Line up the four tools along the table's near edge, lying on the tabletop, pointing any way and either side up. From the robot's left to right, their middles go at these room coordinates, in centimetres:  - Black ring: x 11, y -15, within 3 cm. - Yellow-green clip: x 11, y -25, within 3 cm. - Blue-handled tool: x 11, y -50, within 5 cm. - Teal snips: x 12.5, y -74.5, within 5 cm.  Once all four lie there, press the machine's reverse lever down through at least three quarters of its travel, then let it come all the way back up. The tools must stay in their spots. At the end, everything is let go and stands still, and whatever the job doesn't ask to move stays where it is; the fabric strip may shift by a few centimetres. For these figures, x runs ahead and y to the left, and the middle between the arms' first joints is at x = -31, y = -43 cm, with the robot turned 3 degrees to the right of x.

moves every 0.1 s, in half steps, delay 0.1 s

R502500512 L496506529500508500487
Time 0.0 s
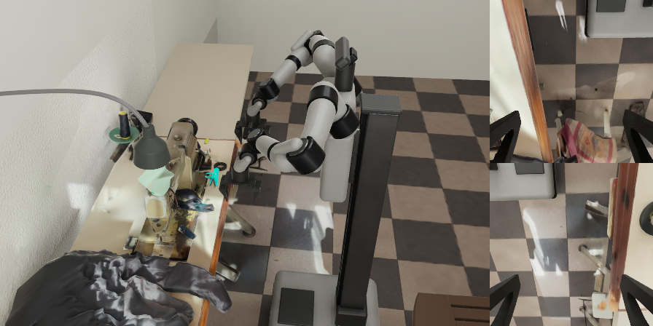C534 R508776697502600501401501516089e568688742 L497777605500600500599500486089e539689544

R502498526 L489510556500518500487
R501498536 L488514574500522500492
R499498540 L486514575500522500500
R501500540e520468495 L484512575500522500500e446514548
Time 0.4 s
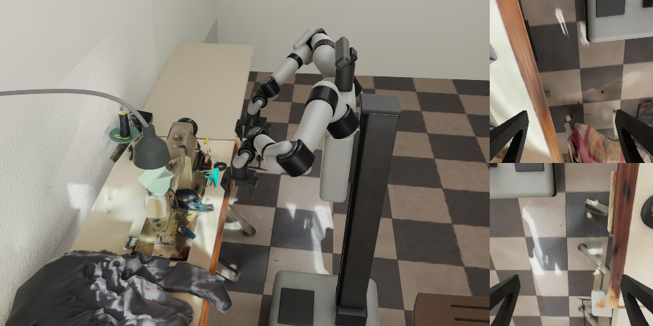C534 R508776701501600501401501515089e571686742 L495779617500600501596500474075e532693549

R502500528e511470492 L491508550500516500500e464500535
R496492533 L487504550500516502500
R491490538501500506500 L484508563502520502500
R500496546 L486514575500522500500
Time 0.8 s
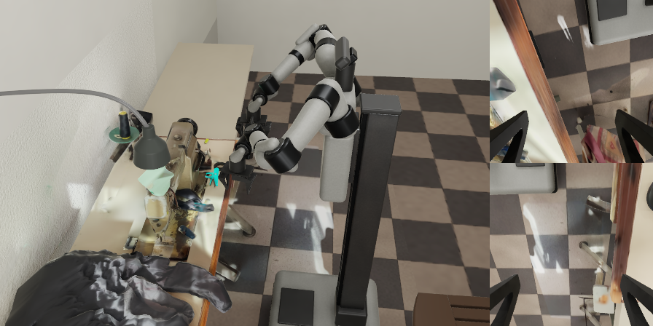C534 R509777706502600500401502515089e574682742 L493782627500600500593500464075e525696556

R501498536 L493508555500518500500
R499496534 L491508554500518500500
R497496539500502502500 L488512560500520500500
R499496551 L485514571500522502500
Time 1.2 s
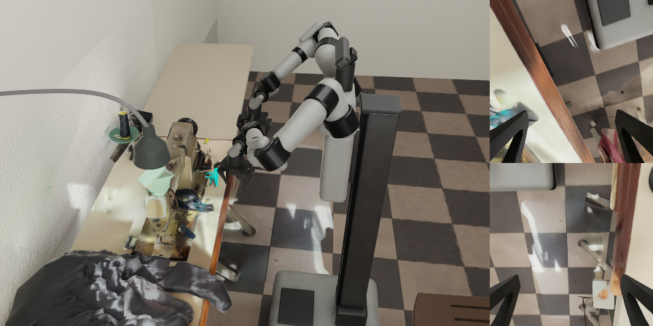C534 R509777713501600500401501516089e577679742 L491784639500600500588500453075e518700564

R501498536 L496506557500518500500
R502498532 L493508551500518500500
R501498536e511484492 L488512560500520500500
R503498550 L485516569498522500500
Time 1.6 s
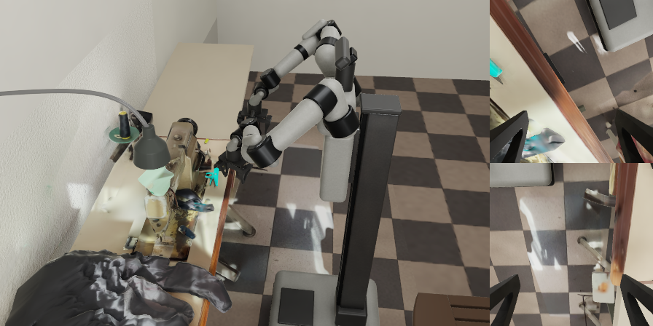C534 R510777720502600500401502517089e580677741 L489786650500600500582500443075e514703573

R497494535 L496508557500518500500
R494492529 L495506555500518500500
R497492537 L490512560500520500500
R499494551502504502500 L485516567500520500500
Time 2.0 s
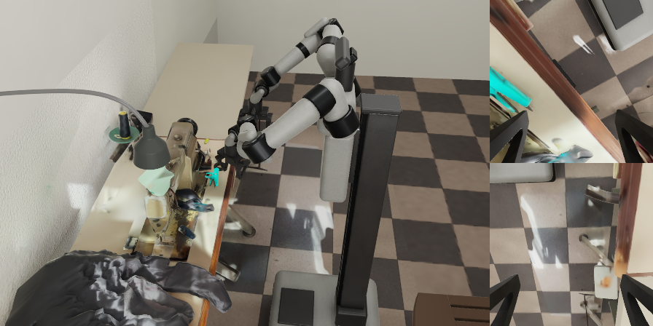C534 R511777726501600499401501516089e581676741 L487789662499600500574500433075e510706583

R501496538 L498508557502516498500
R500496532 L491506556500516500500
R503498534 L484510563500520500500
R504496548 L479514569500522500500
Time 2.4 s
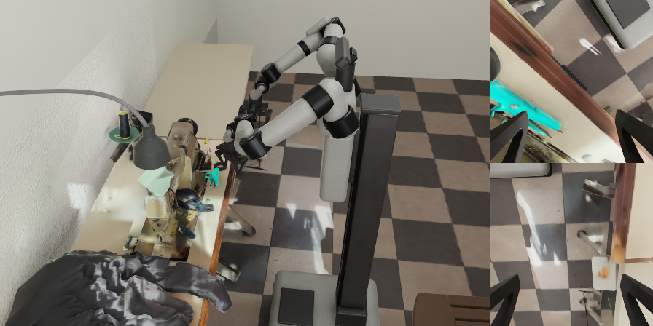C534 R510777733500600500402500517089e583675741 L485791673500600500566500425075e509709592

R505498534 L491504556502518500500
R504498530 L487506552500516500500
R504498528498500500500 L477508552498518498500
R504498532 L470510548498516500500
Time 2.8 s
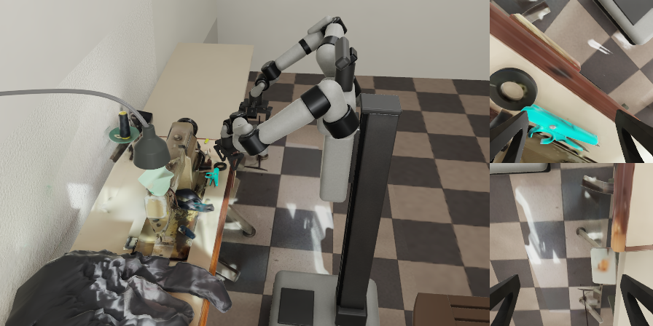C534 R511777738500600500402500518089e584674741 L481794683500600500556500417075e508711602

R504498528 L485504551502516500500
R502498516 L492502533502512498500
R502498514 L489502520500508498500
R504498514 L484502514498508500500
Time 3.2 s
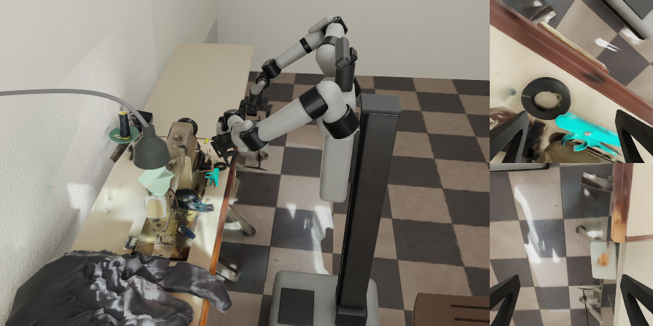C534 R511777742500600500402500518089e585674740 L479794691500600501549501413075e509713610

R502498514 L484502514498506500500
R502496514 L488502516500506500500
R502496512 L489500512
R501498510 L491502507500504500500
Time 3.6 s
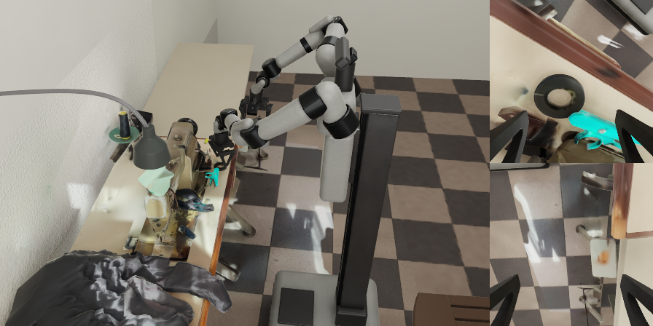C534 R511777743499600500402500518089e585674741 L476795694500600501546500411075e509713614

R501498510 L491500507500506500500
R503498508 L491500509
R503498508 L491500509
R501498508 L493500507500504500500
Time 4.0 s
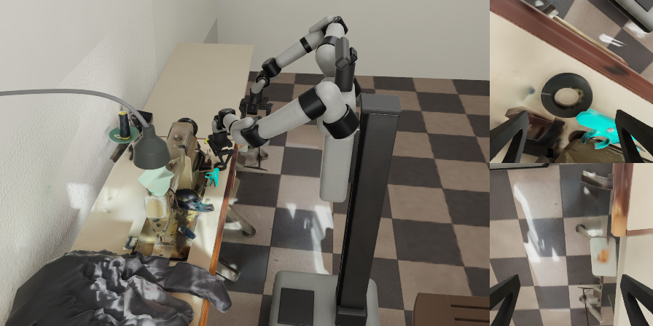C534 R511777744499600500402500518089e585674741 L475795695500600501544501410075e509713615

R501498508 L496500503
R503496506
R502496502
R503498504
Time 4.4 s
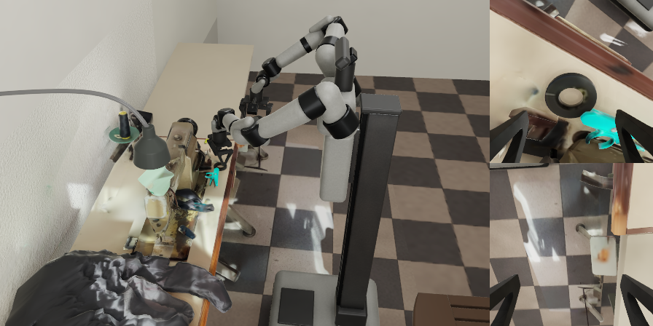C534 R511777745499600500402500518089e585674741 L475795696500600501543501410075e510713616

hold
hold
hold
hold
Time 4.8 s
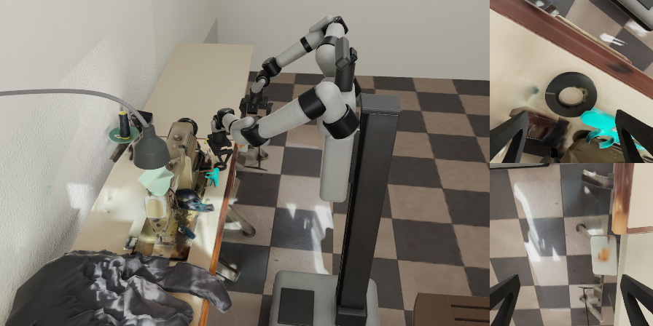C534 R512777745500600500402500518089e585674740 L474795696500600501543501410075e510714617

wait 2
L498514500
L498526500
L502530500
L503516504
L503512506
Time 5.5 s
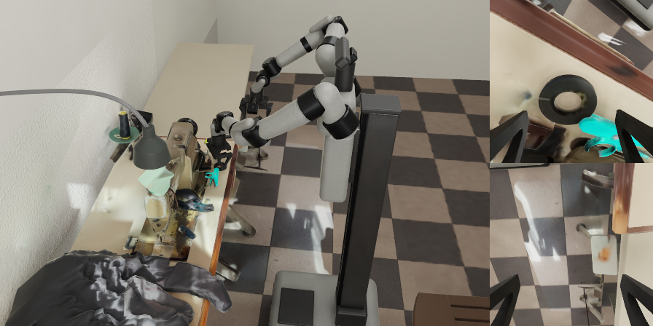C534 R512777745500600500402500518089e585674740 L474799695500600499543499410075e510715618

L501514506
L503516504
L503514504
L501510504
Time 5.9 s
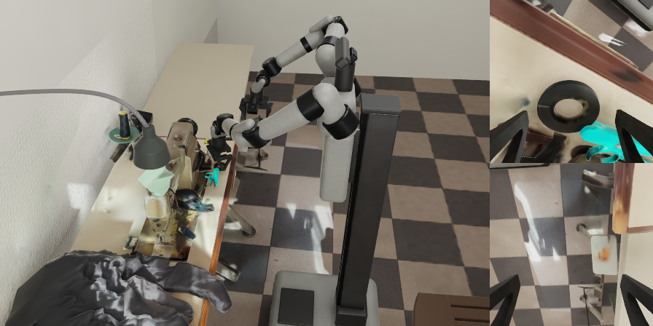C534 R512777745500600500402500518089e585674740 L474802695500600499543499410075e511716619

L501510504
L501510504
L501510504
L501506506502500500460
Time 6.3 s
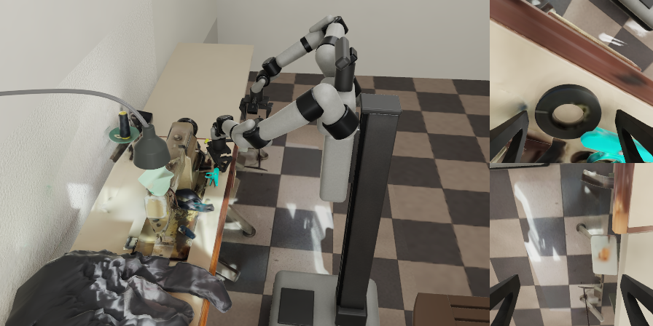C534 R512777745500600500402500518089e585674740 L474804695500600499543499410075e511717619

L501502506502500500460
L503502504502500500460
L500502502500500500460
L500502502500500500460
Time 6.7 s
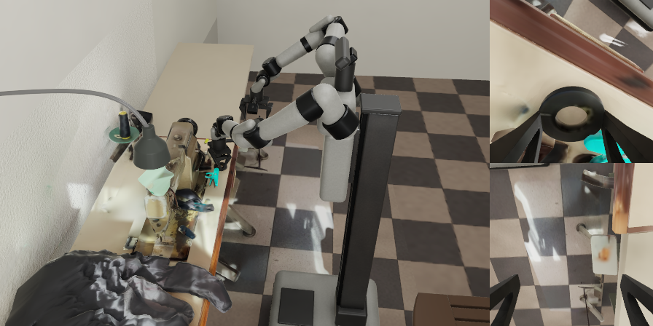C534 R512777745500600500402500518089e585674740 L474804695500600499543499410049e511717620

L500502500500500500460
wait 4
L509498507
L514496514
L509468505
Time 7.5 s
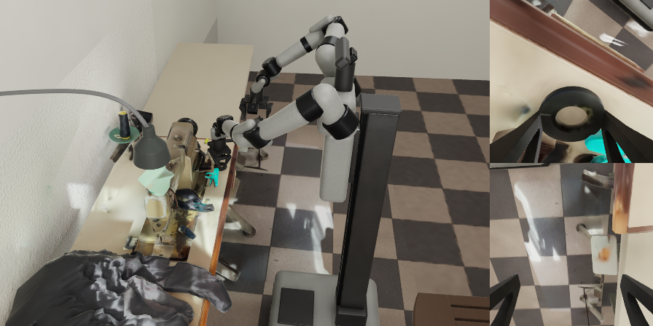C534 R512777745500600500402500518089e585674740 L474804696500600500543499410049e511716619

L508440499
L498436468
L483450436
L480466410494494501490
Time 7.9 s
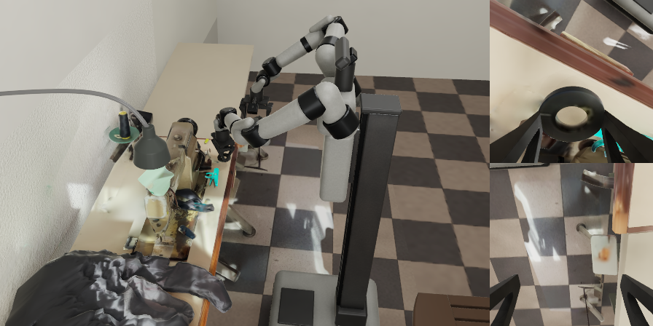C534 R512777745500600500402500518089e585674740 L477793695501600503540503408049e509713614

L485482435494494501490
L488488443
L495492436
L494490424
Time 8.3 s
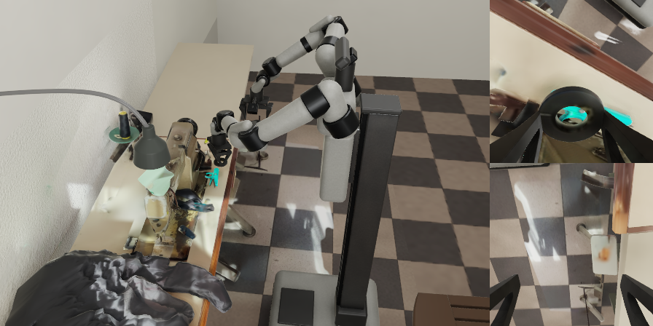C534 R512777745500600500402500518089e585674740 L476791683501600501541501409049e508709602

L485494435
L488496439
L493494436
L496492428
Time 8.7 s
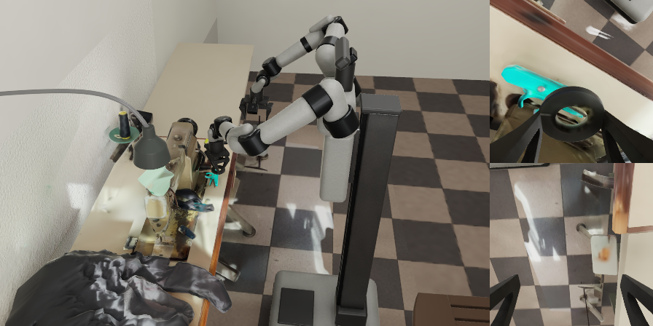C534 R512777745500600500402500518089e585674740 L474791670501600501542500409049e508707592

L490496439
L490496439
L493494434
L494492428
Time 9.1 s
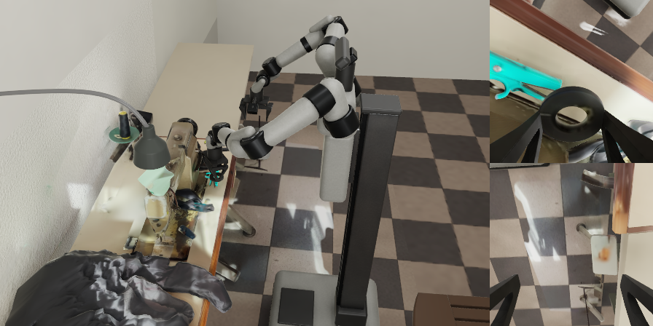C534 R512777745500600500402500518089e585674740 L473791658501600501542500409049e510704583

L490496439
L492496441
L495494436
L494492428
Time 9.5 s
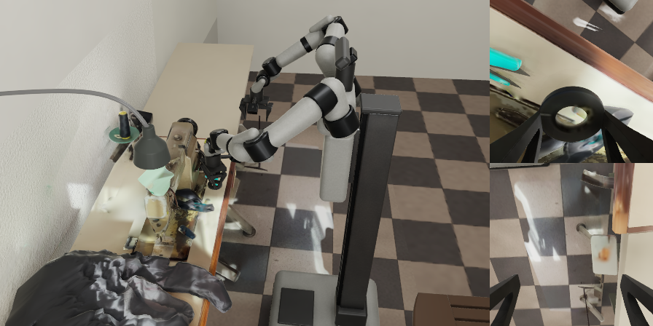C534 R512777745500600500402500518089e585674740 L472791646501600500542500409049e513700575

L490494439
L492494441
L496492438
L494492428
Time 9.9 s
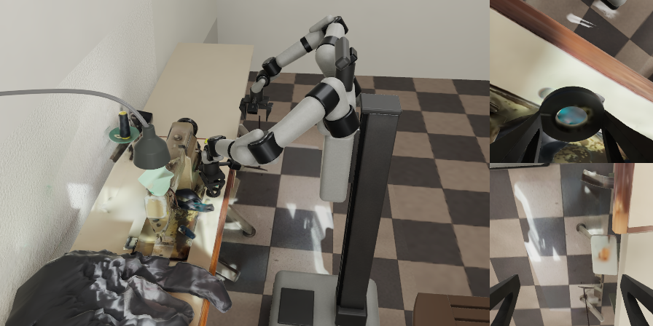C534 R512777745500600500402500518089e585674740 L471791635501600501542500409049e516697568

L490494439
L492494441
L491494437
L490494425
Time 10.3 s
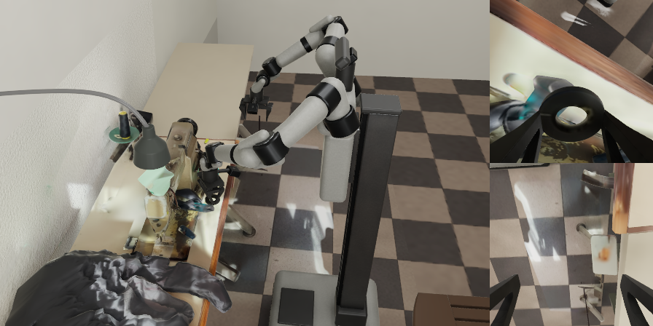C534 R512777745500600500402500518089e585674740 L471791623502600501542500409049e520694563

L489494437
L488494439
L489494431
L487494421
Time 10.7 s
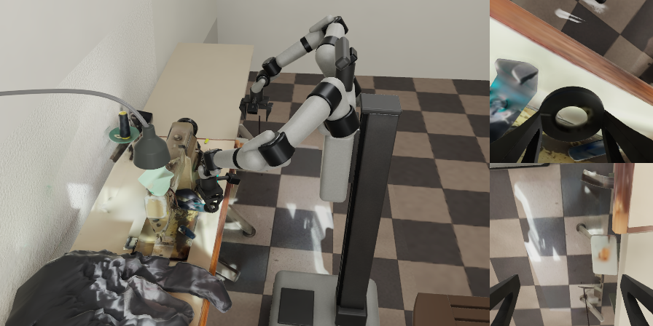C534 R512777745500600500402500518089e585674740 L470791612502600501542501409049e523692558

L487494435
L488496439
L489496435
L486496423
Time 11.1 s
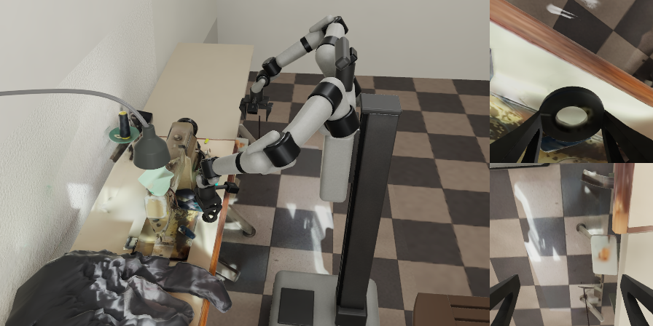C534 R512777745500600500402500518089e585674740 L469791600502600501541500409049e526691555

L487496437
L490508443
L491516447
L491520445
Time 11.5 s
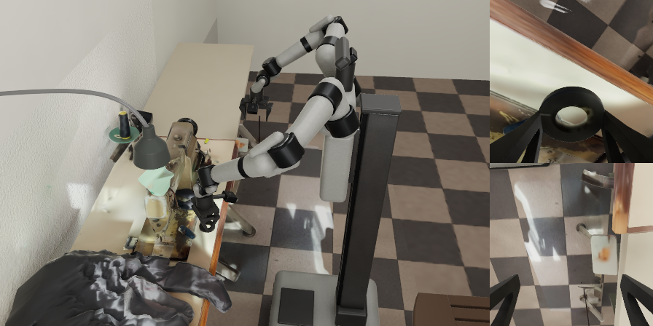C534 R512777745500600500402500518089e585674740 L467793587501600500543500409049e528691553

L492518457
L493506475
L492508487
L493514493
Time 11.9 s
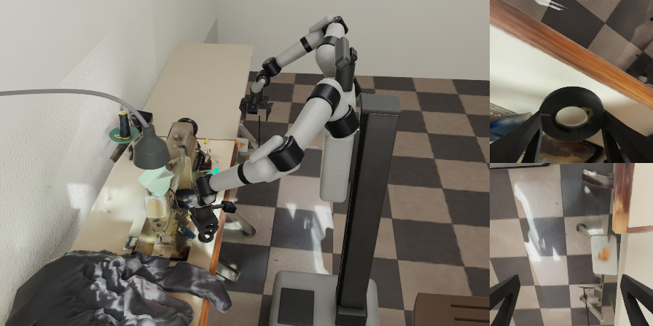C534 R512777745500600500402500518089e585674740 L467797581501600500543500410049e528693552

L495520491
L495516495
L492510501
L490504501
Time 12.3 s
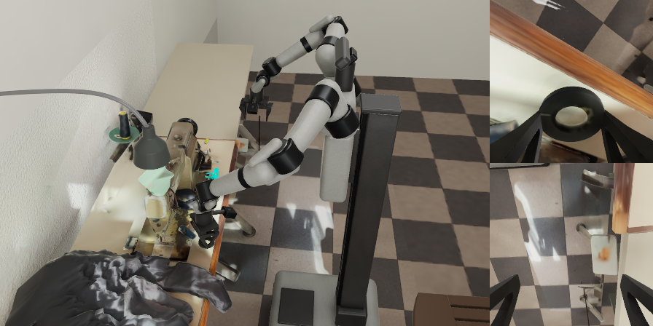C534 R512777745500600500402500518089e585674740 L467801579501600500543499410049e528695552

L492504499
L492504499
L492506501
L492506501
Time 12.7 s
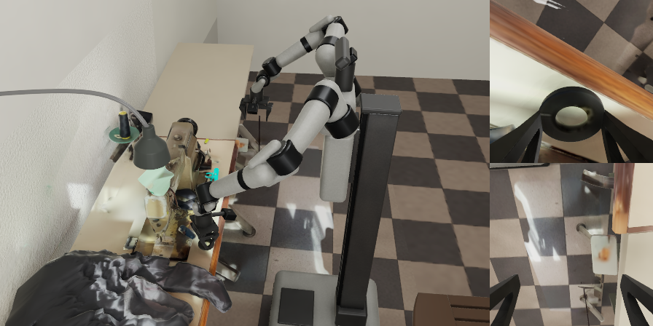C534 R512777745500600500402500518089e585674740 L467803579501600500543499410049e527696553

L492502501
L492496501500500502521
L492494501500500502521
L492494501500500502520
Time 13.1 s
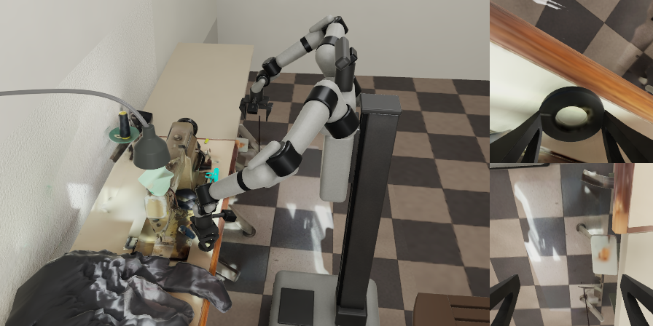C534 R512777745500600500402500518089e585674740 L467804579501600500543499410064e527697553

L492494501500500502505
L492494501
L494496501
L496498501
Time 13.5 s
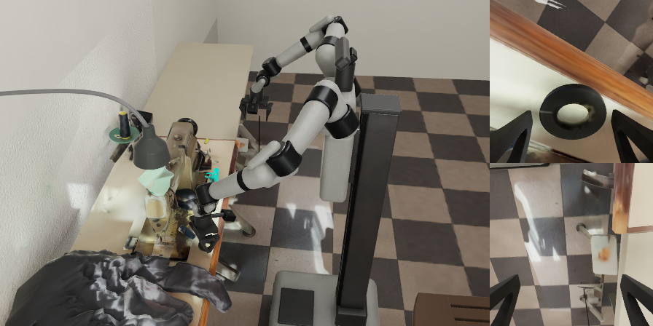C534 R512777745500600500402500518089e585674741 L467803579501600500543500410068e527696553

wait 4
R486504500500502500460 L501480496500506502500
R470508500500502500460 L503458492503510504500
R453516496500500500461 L504454483506520511483
R446524489498498500482 L508462469506528515483
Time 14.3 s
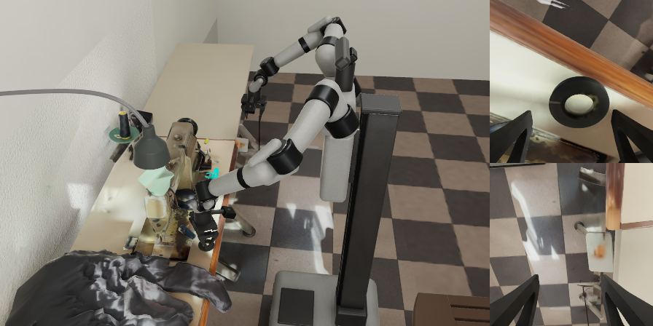C534 R507777746499600501402499519039e581676741 L465797580496600503535505407062e529694552

R436528490 L518476465504530516490
R433530495 L518482469504530514500
R430530491 L516482472504532516500
R432532491 L514482470504532518500
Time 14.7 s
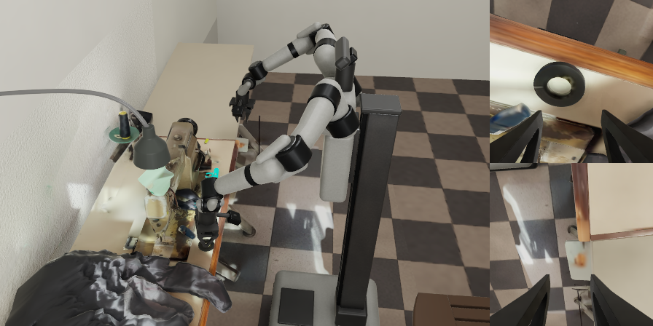C534 R493782746499600500402499519035e571684742 L467793574485599509512511401050e534689548

R430532491 L518486469504530518500
R430530491 L516488468502528518500
R432530489 L512488470501528520500
R432530489 L512488472501530520500
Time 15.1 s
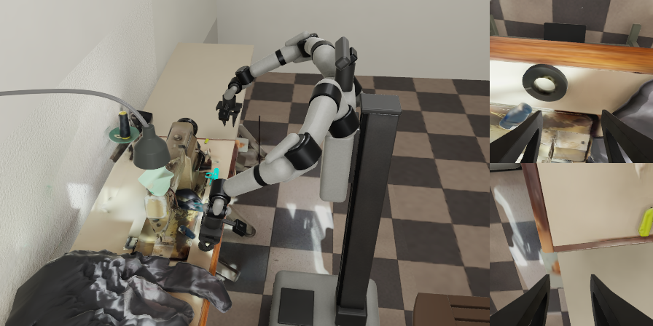C534 R479786747499600500402499520035e560693741 L470790568476596515488513402050e540685545

R432532487 L513488474501530520500
R438530486 L513490474500524518500
R458522486 L510494483500516512500
R466518486 L510494487499514510500
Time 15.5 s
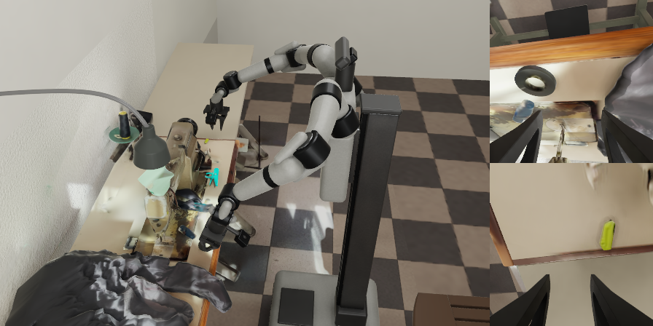C534 R467791746499600500402499520035e550701737 L471788563468593520470510405050e544683543

R469516492 L509494491500516512500
R471514496 L511496488500514512500
R476514489500500498500 L509498489499510510500
R485512490 L507500495501506506500
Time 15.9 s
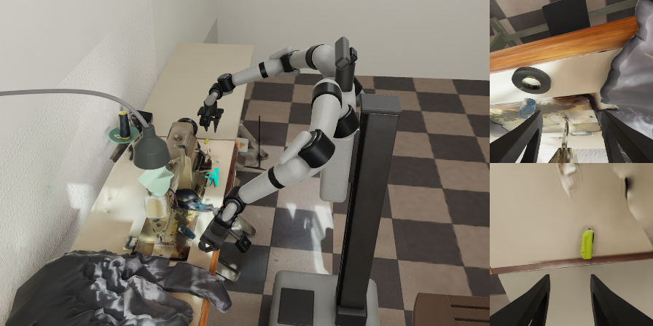C534 R462792746499600500402499520035e545704734 L471786561462590523460506409050e547682542

R489510491 L510502499501506504500
R489508495 L508502499501506504500
R490508497 L510500497501506504500
R489508495 L507502495
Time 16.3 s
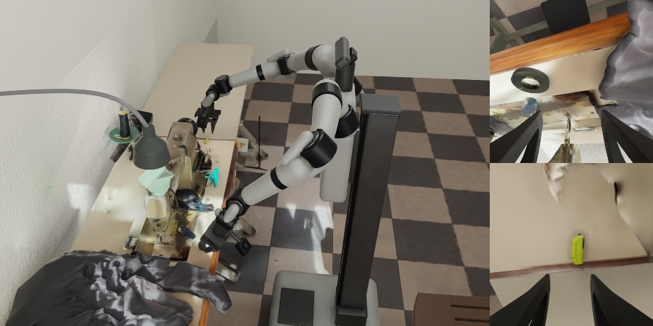C534 R459793746499600500402499521035e542706732 L472786560460589524456505410050e548681542

R491508493 L507502495500504502500
R491508493 L508502497501506504500
R493506495 L508502497
R495506495 L510504497
